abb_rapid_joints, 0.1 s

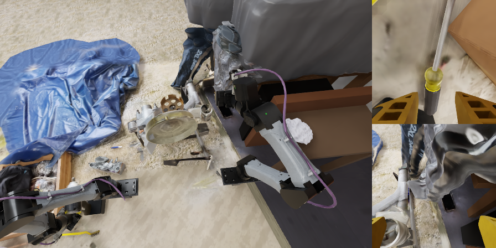R joints 23 53 66 -48 19 13, 272 -254 507, 84 0 -55, 0 -100 1, 93. L joints 117 130 45 -5 18 -26, -78 577 52, 27 15 -95, 57 77 29, 34. Camera -173 -31 1107, 47 -3 -88, -11 -99 -2
T_ROB_R: MoveAbsJ [23.1,52.9,65.6,-48.3,19.2,12.6], vmax, fine, tool0;
T_ROB_R: g_MoveTo 93.0;
T_ROB_L: MoveAbsJ [117.1,129.7,45.0,-4.8,18.4,-25.7], vmax, fine, tool0;
T_ROB_L: g_MoveTo 34.1;

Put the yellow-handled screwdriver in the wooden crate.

T_ROB_L: MoveAbsJ [116.1,131.8,45.4,-4.3,17.9,-27.2], vmax, fine, tool0;
T_ROB_L: g_MoveTo 34.3;
